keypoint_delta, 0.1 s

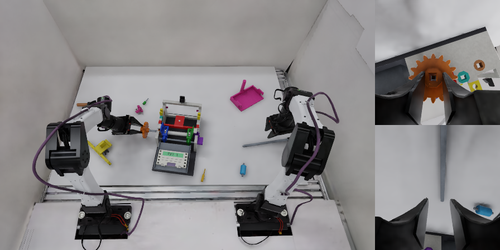R 356 852 488, 8 100 4, 15 3 -99, 30. L -214 874 518, 56 80 20, 12 -32 94, 26. Camera 946, 0 85 53, 100 0 0

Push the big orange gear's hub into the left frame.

R500500500501500495499500504 L507500499495510476502493524
